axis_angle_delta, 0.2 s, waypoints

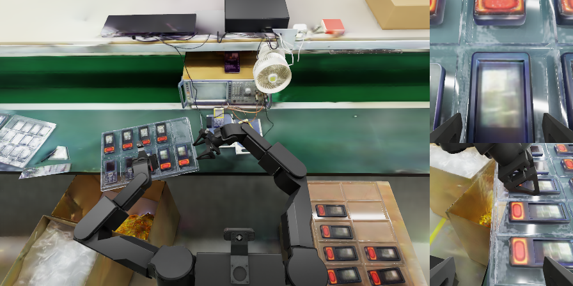R 487 164 900, -23 85 -48, 97 26 0, 70. L 502 413 786, 63 16 -76, 25 -97 0, 64. Camera -123 48 1860, 56 3 -83, 2 -100 -3

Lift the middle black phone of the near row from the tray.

right position: 0.0 0.0 0.0; gripper: 7.0
left position: -0.1 -0.2 -0.7; rotation: -0.02 0.94 -0.33 0.9; gripper: 6.4
